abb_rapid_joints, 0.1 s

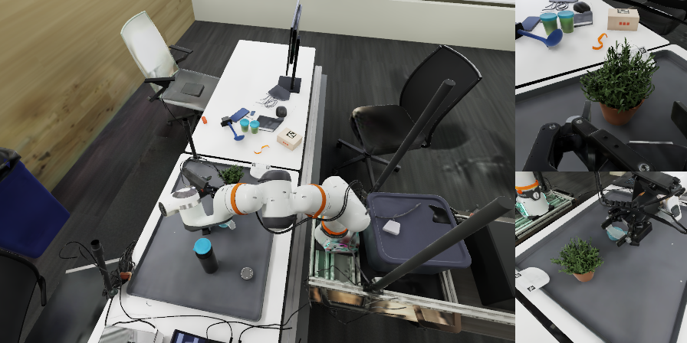R joints 33 52 -34 -78 -27 88 -54, 602 -112 156, -41 -81 -41, -89 45 0, 88. Camera 261 591 1258, 11 -59 -80, -98 -19 1
MoveAbsJ [32.7,52.4,-34.4,-77.7,-27.3,88.4,-54.1], vmax, fine, tool0;
g_MoveTo 87.6;

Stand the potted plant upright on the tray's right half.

MoveAbsJ [33.1,51.9,-34.4,-78.1,-27.8,87.7,-53.8], vmax, fine, tool0;
